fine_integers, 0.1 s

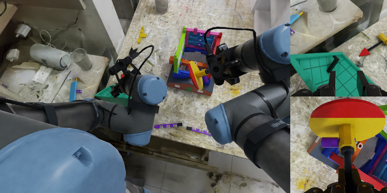R 473 -82 297, 34 25 -90, 76 50 43, 10. L 395 269 220, 35 59 -73, 81 -58 -8, 27. Camera 91 7 885, 36 21 -91, 23 -96 -13
47309,-8198,29651,13664,25509,5866,1035,39540,26917,21993,-23322,-11457,-8657,2681

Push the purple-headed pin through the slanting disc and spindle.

47524,-7700,29587,12929,25561,5368,1,39426,28327,21556,-22977,-12203,-8410,2700
